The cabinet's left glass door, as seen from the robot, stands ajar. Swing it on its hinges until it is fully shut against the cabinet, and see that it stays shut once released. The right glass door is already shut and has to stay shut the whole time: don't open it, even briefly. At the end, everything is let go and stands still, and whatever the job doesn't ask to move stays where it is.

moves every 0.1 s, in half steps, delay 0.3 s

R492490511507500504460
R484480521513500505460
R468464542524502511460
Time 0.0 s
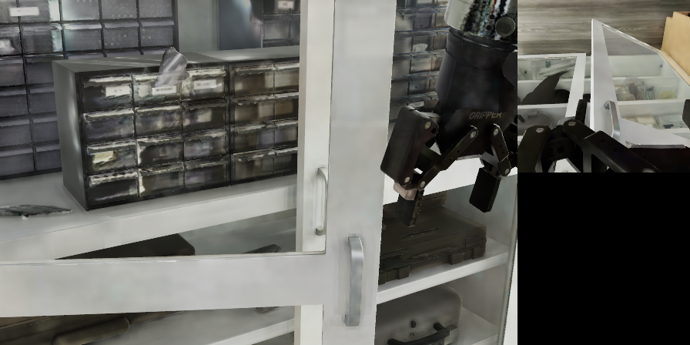C518 R544559384487598515413495452088e618479274

R458452557530502512460
R455446569535502515460
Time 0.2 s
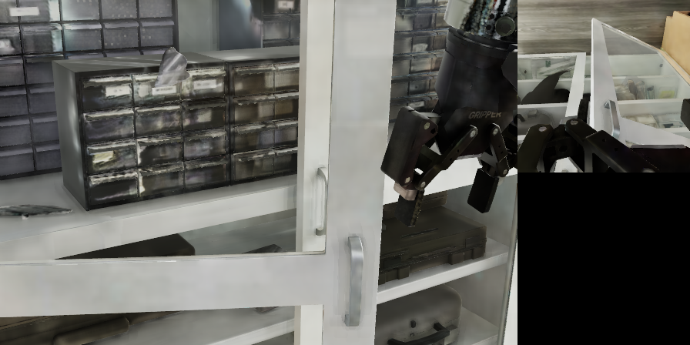C518 R544559385486598516413495452080e618479274

R455444578538504514460
R461450588538504514460
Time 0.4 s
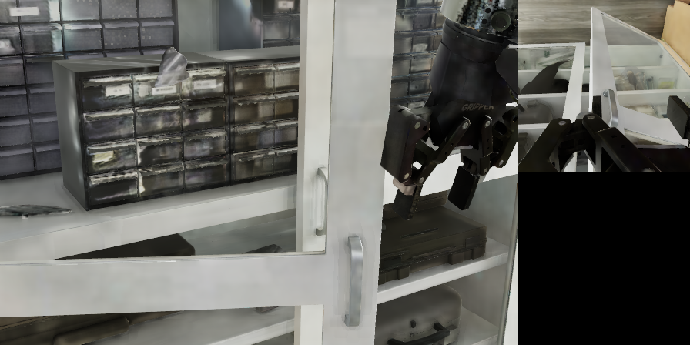C518 R542556388483596521413495451060e618479274

R465460597538506514466
R473474599534506512476
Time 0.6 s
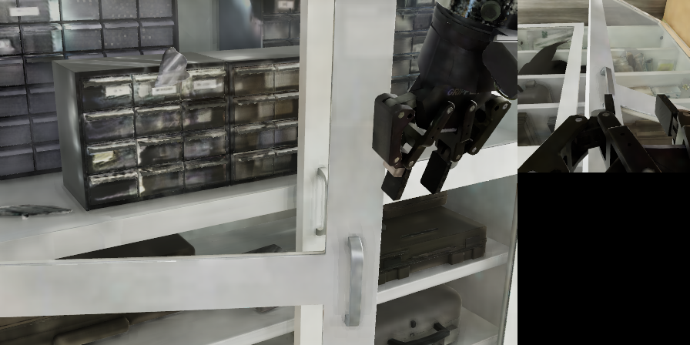C518 R538552392479593529413496451039e618479274

R479484600531506510487
R485494590524504506500
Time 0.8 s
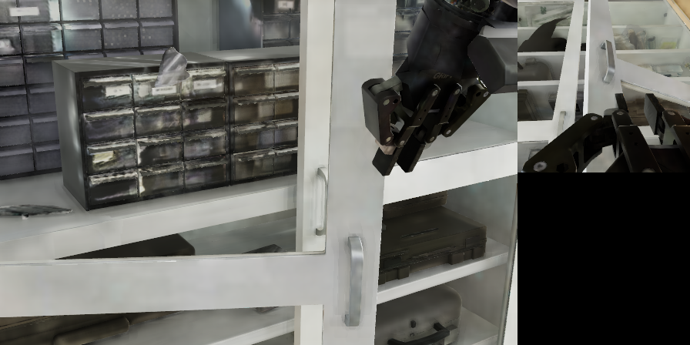C518 R535548398475589538413497451019e617478275

R488498580516504504500
R488498585509502500500
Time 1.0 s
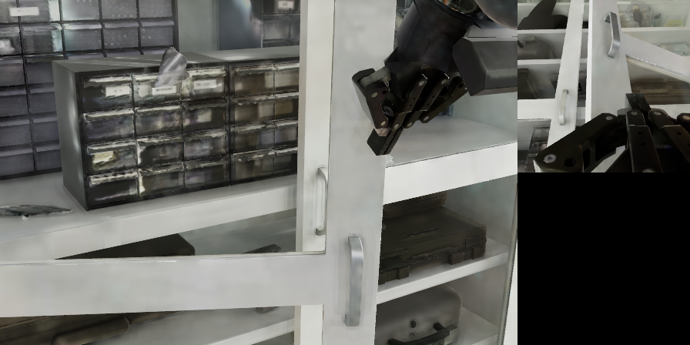C518 R532545407471583548413498452000e614477278

R484492596
R479488618
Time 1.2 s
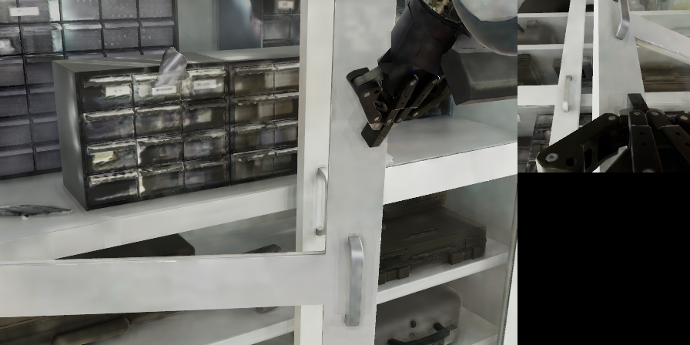C518 R532546412470580552412498452000e612476281

R475488641
R467490655
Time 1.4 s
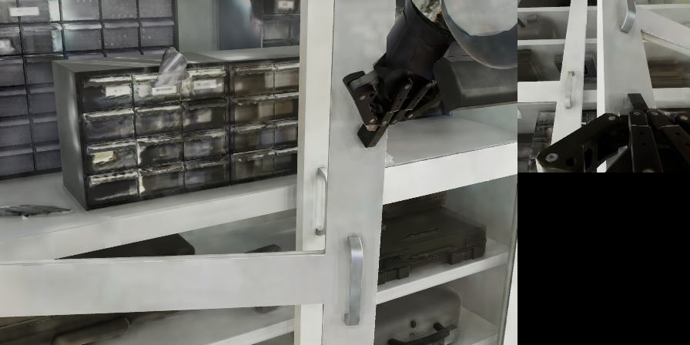C518 R531547415471580552412499453000e611476283

R461490663505498498500
R457490661505498498500
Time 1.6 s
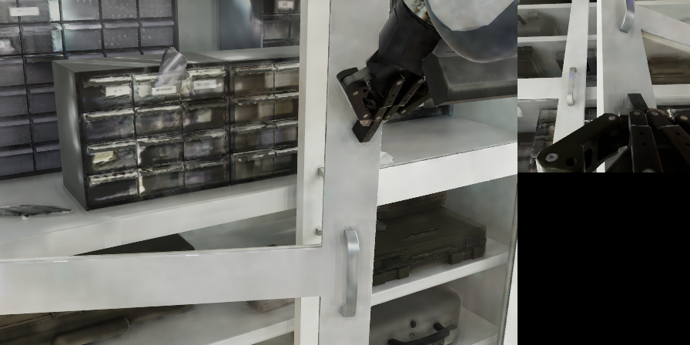C518 R530547421471580552412498453000e608475288

R454490655505498498500
R452490642
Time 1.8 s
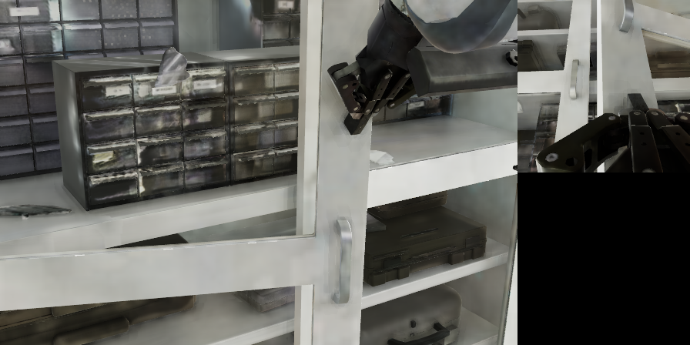C518 R529546429471580552411498454000e605475296

R453492632
R455492619
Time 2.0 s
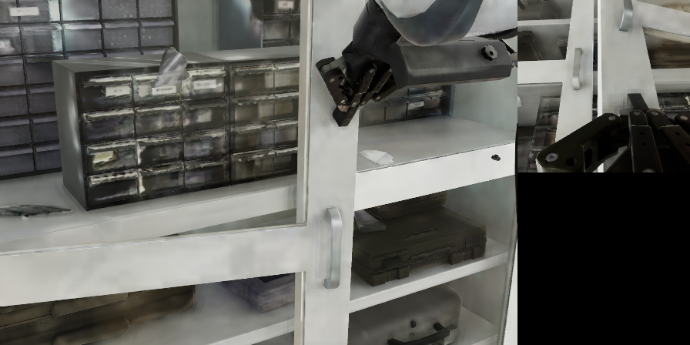C518 R526546439471580553411498454000e601475305

R459494608
R464494594
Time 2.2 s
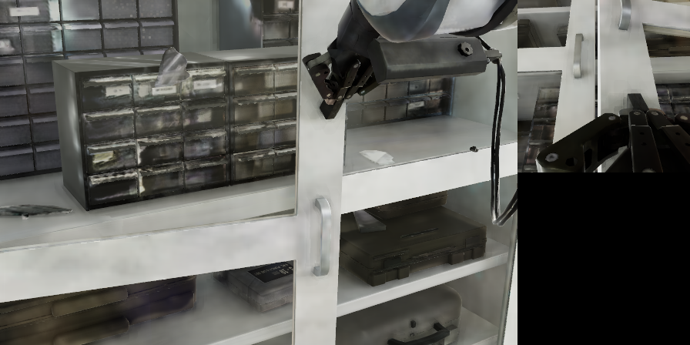C518 R523546448471579553411498454000e598476313

R468494583
R472494571
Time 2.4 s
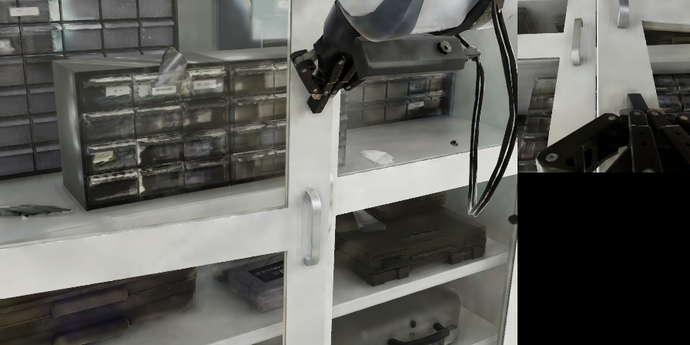C518 R520546455470579554411498454000e595478319

R477494563
R481494551
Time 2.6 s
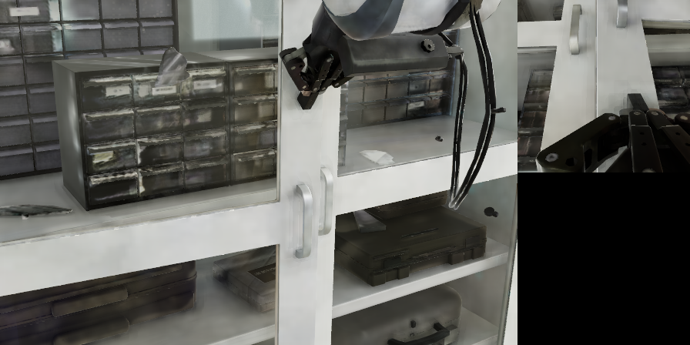C518 R517546461470579554412498453000e593480325

R485494544
R487494536
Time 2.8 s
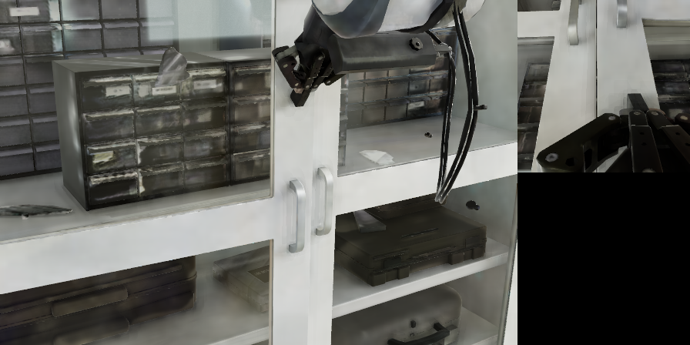C518 R515546466470579554412498453000e591483329

R489494533
R491494525
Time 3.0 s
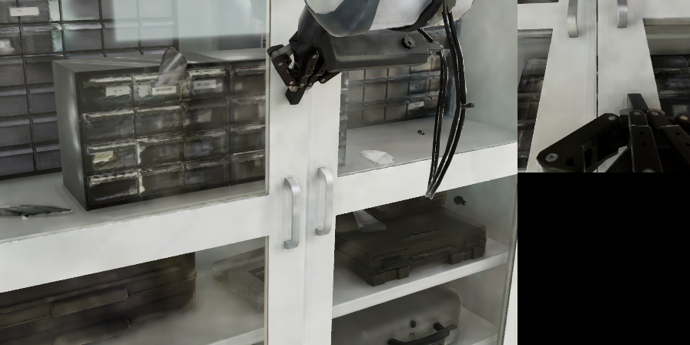C518 R514546469470579554412498453000e590484331

R495496518
R498496512
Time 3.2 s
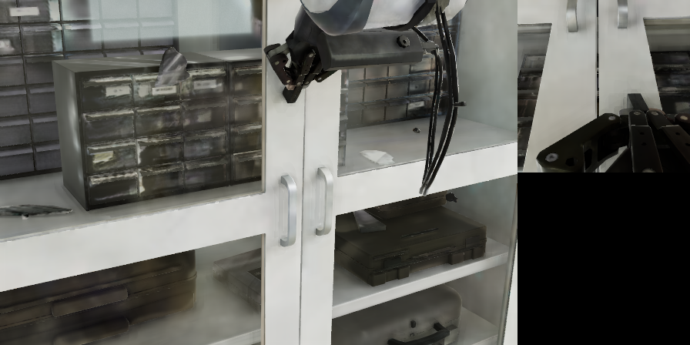C518 R513546470470579554412498453000e589485333

R498496508
R498496508
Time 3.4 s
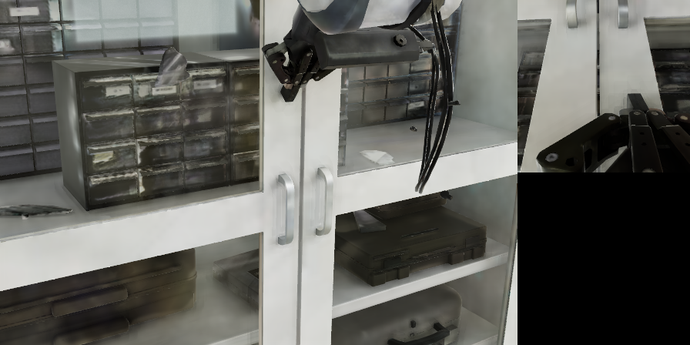C518 R512546472470578554412498453000e588485334

R498496508
R498496508
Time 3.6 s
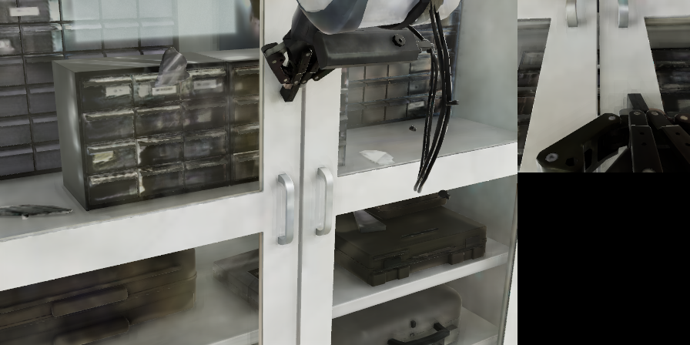C518 R512546472470579554412498453000e588486335

R498496508
R498496508
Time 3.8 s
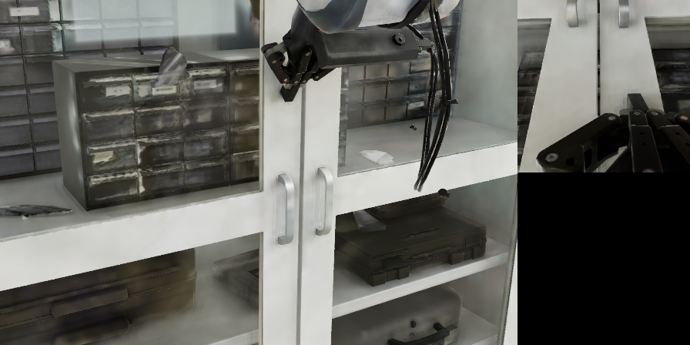C518 R512546472471579554412499453000e588486335

R498496508
R498496508
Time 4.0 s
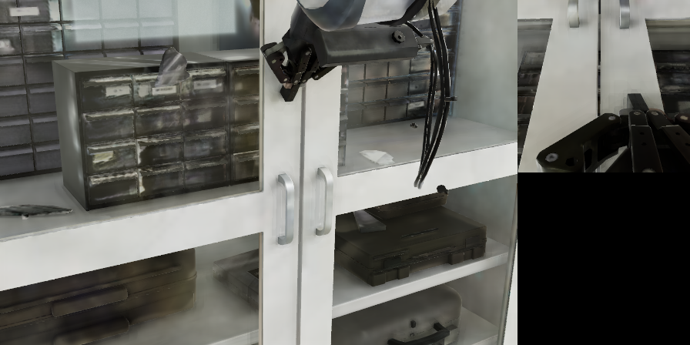C518 R512546472471580553412500453000e588486335

R498496508
R498496508
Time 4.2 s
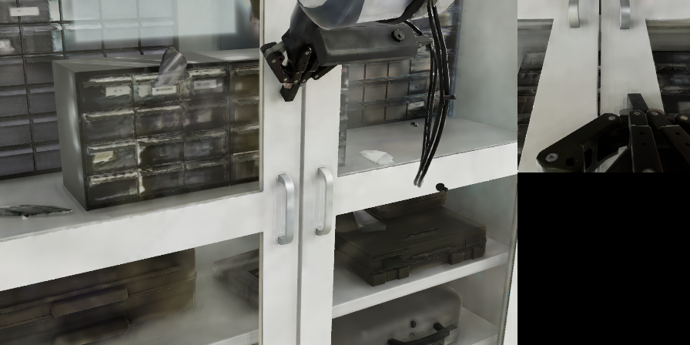C518 R512546472472580553412500453000e588486335

R506496494
R514496478
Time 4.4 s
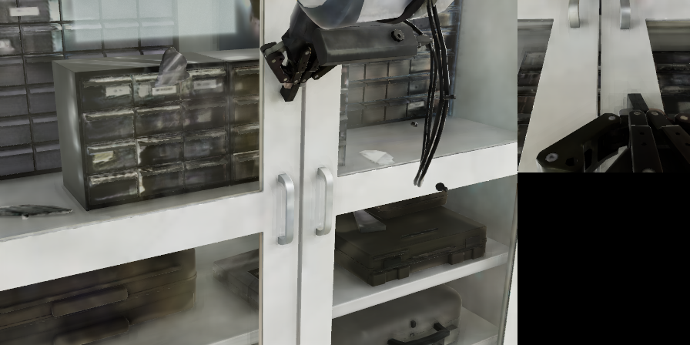C518 R512546472472580553412500453000e588486335

R531496451503500504540
R547496423503500504540
R562498395501500503540
R572502373499500502540
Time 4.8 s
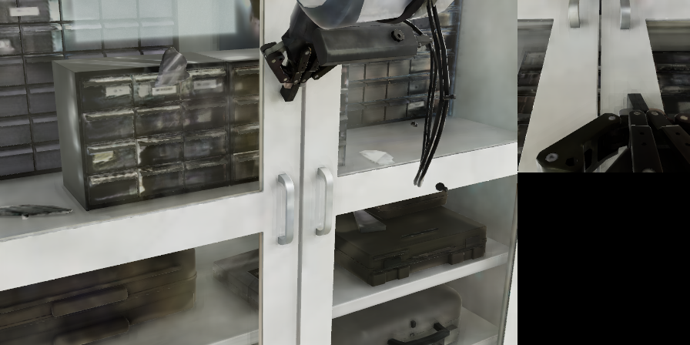C518 R512546472472580553412500453002e588486335

R571504375499500502540
R566506383499500502540
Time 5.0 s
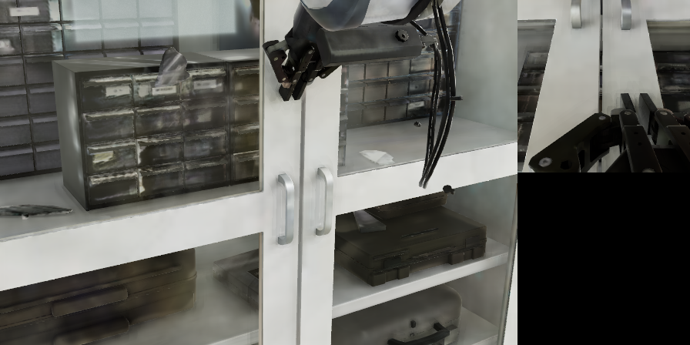C518 R514545469472579554412501453023e590484331

R555510405499500502540
R545512422499498502537
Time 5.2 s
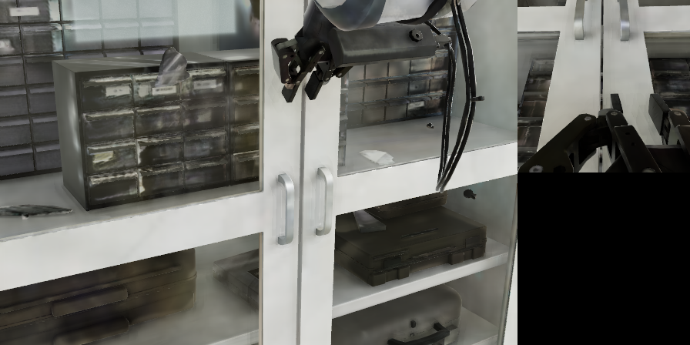C518 R518544463472579554412501453042e592481326

R534514441501498503527
R527512455501498503518
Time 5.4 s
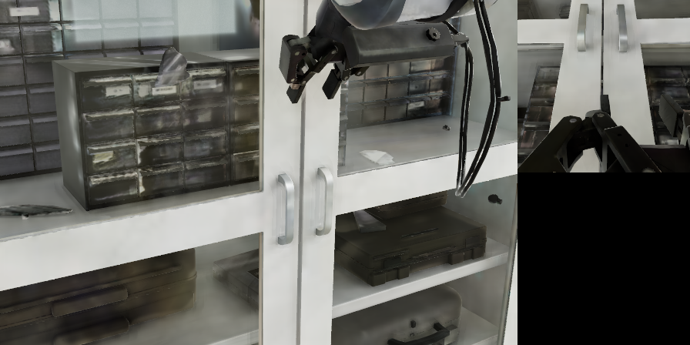C518 R520544459472579554412501453057e594479322

R523512462501498503508
R521512466
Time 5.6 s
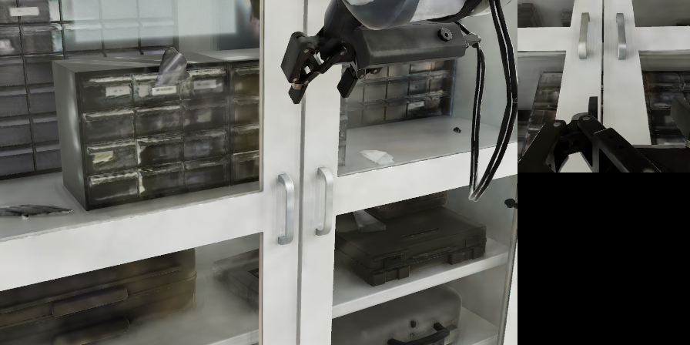C518 R522544456472579554412501453076e595478319

R520510468
R520510468
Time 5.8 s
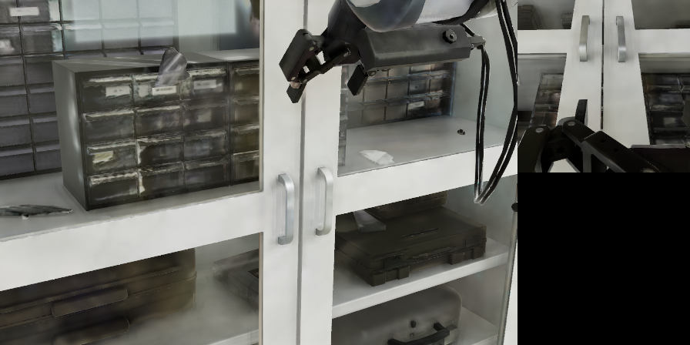C518 R523544455472579554412501453089e596478317

R520512468
R515518472
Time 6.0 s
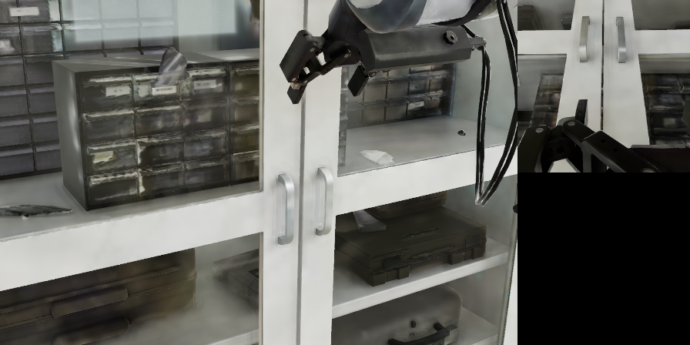C518 R523544454472579554412501453089e596478317

R508522477
R503522486
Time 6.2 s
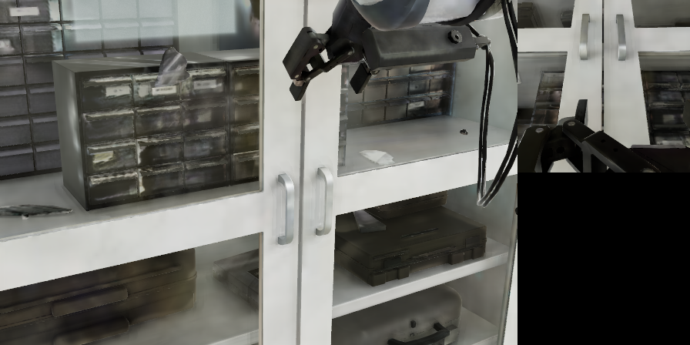C518 R524543453471578555412500453089e597477315

R498516495
R498508504
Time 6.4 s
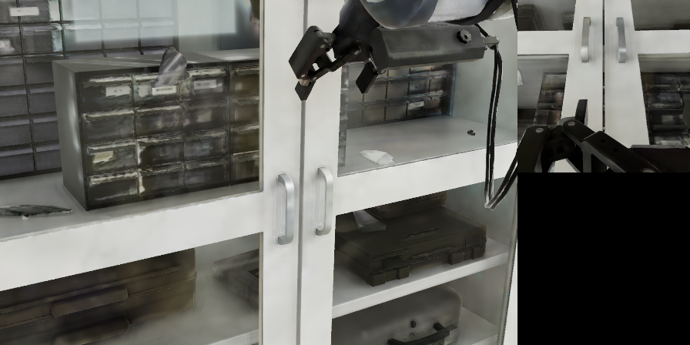C518 R525543452471578555412500453089e598477314

R497500505
R496498507
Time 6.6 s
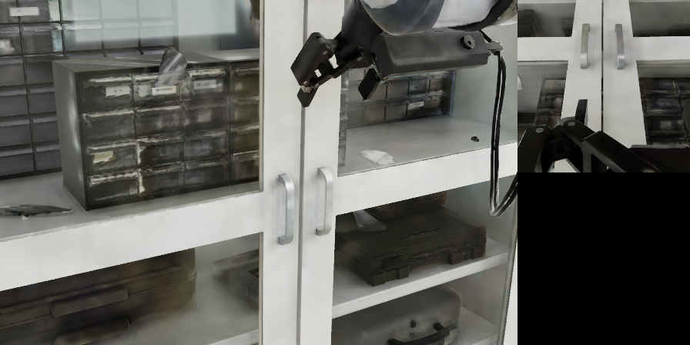C518 R525545450471579554412500452089e598476313

R496498507
R496498507
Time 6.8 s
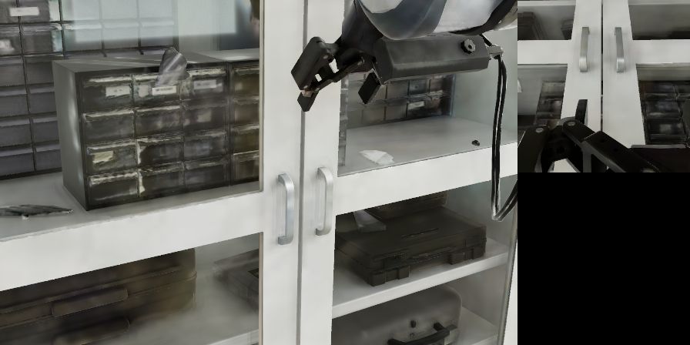C518 R526546450471579554412500452089e598476313

R496498507
R496498507
R496498507
R496498507
R497500505
R497502505
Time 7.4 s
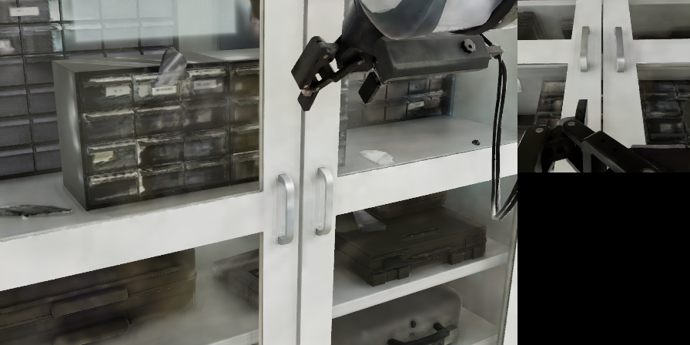C518 R526545450471579554412500452089e598476313

R498504504
hold
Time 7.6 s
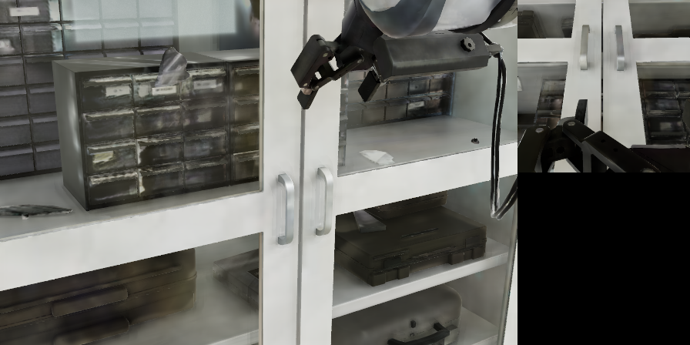C518 R525545450471579554412500452089e598476313

hold
hold
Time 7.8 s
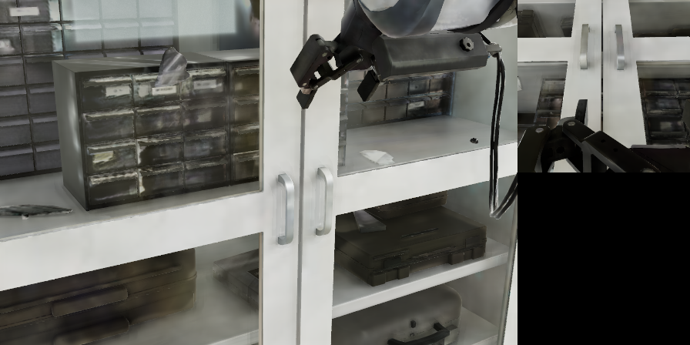C518 R525545450471579554412500452089e598476313

hold
hold
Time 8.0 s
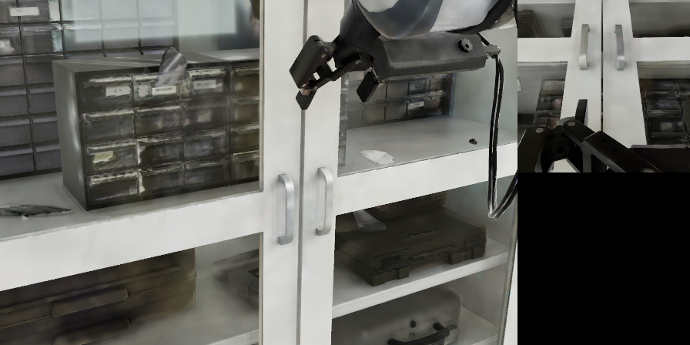C518 R525546451471579554412500452089e598477314

hold
hold
